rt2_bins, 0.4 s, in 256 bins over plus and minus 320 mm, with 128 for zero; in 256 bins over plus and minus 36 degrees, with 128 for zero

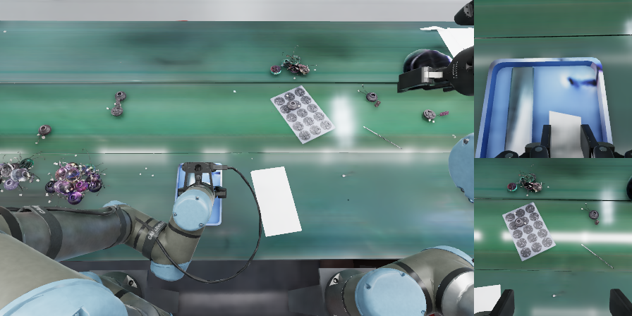R 375 -372 433, 49 1 -87, 2 -100 0, 88. L 310 87 46, 50 0 -87, 0 -100 -1, 30. Camera -2 2 872, 45 -1 -89, -1 -100 1

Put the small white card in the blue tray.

0 128 128 128 128 128 128 0 128 128 125 128 128 128 195
